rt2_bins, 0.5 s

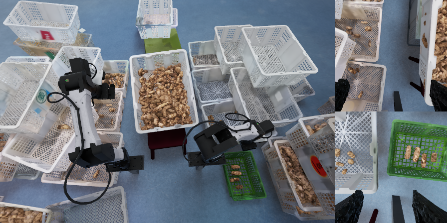R 61 -441 356, 3 -25 -97, -99 -11 0, 59. L 271 274 607, 44 0 -90, -1 -100 -1, 94. Camera -170 -18 1214, 47 -1 -88, -6 -100 -2

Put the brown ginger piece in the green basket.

1 128 128 128 128 128 128 92 128 128 128 128 128 128 0
